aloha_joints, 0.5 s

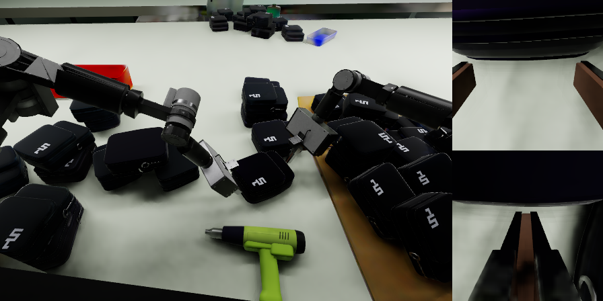R joints -6 82 -1 -48 109 82 -85, 635 -155 46, -21 32 -93, 84 54 0, 0. L joints -15 86 23 -97 97 -44 139, 512 30 52, 26 -40 -88, -84 -54 0, 61. Torso joints 474. Base. Head 6 47. Camera 132 8 612, 68 8 -73, 11 -99 0
[-0.255, 1.493, 0.395, -1.693, 1.689, -0.774, 2.421, 0.83, -0.102, 1.439, -0.021, -0.830, 1.909, 1.435, -1.491, 0.00, 0.474, 0.000, 0.000, 0.000, 0.105, 0.820]

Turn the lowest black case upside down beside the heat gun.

[-0.246, 1.494, 0.402, -1.691, 1.701, -0.768, 2.416, 0.82, -0.110, 1.441, -0.023, -0.826, 1.906, 1.428, -1.495, 0.00, 0.474, 0.000, 0.000, -0.001, 0.105, 0.820]
